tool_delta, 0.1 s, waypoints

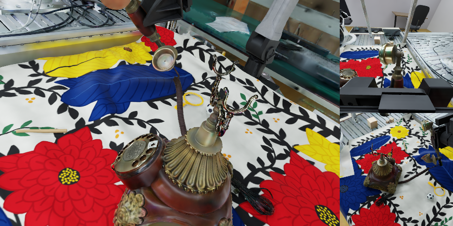R -17 153 499, -81 43 -39, -47 -11 87, 32. Camera 369, 14 60 79, 98 -22 0

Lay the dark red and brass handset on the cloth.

R460501542513484520469
